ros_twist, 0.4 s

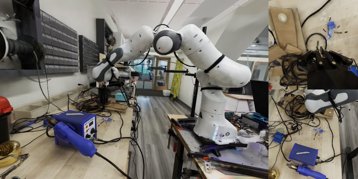R 667 -204 51, 0 2 -100, 29 96 2, 14. Camera 417 566 361, 2 -98 -19, -100 -3 5

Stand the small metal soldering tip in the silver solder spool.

twist: {linear: {x: -0.013, y: 0.002, z: -0.030}, angular: {x: 0.00, y: -0.01, z: -0.05}}
gripper: {position: 0.014}
